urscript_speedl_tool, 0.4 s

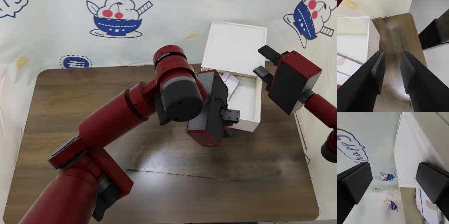R 242 561 413, -50 18 84, 9 98 -16, 66. L 124 579 223, 48 87 -11, -21 0 -98, 22. Camera 831, -3 91 42, 100 3 0

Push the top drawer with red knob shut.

speedl(in_tool([0.000, 0.000, 0.000, 0.00, 0.00, 0.00]), a=5) # right
rq_move(37) # right
speedl(in_tool([-0.018, 0.030, 0.032, -0.01, -0.04, 0.02]), a=5) # left
rq_move(183) # left
